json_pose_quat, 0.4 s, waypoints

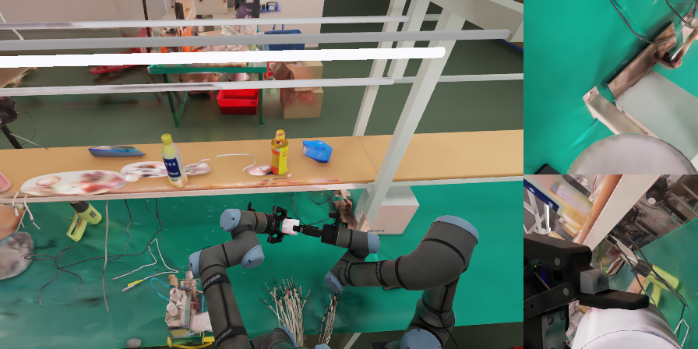R 421 69 353, 31 95 0, 61 -20 -77, 87. L 428 89 352, 33 -70 -63, 73 -23 64, 60. Camera -226 238 1286, 71 -5 -70, -7 -100 0
{"right": {"position": [0.421, 0.069, 0.353], "rotation": [0.619, -0.693, -0.135, -0.343], "gripper": 0.087}, "left": {"position": [0.428, 0.089, 0.352], "rotation": [0.429, 0.785, 0.446, -0.036], "gripper": 0.060}}

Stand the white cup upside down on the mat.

{"right": {"position": [0.421, 0.070, 0.353], "gripper": 0.048}, "left": {"gripper": 0.020}}
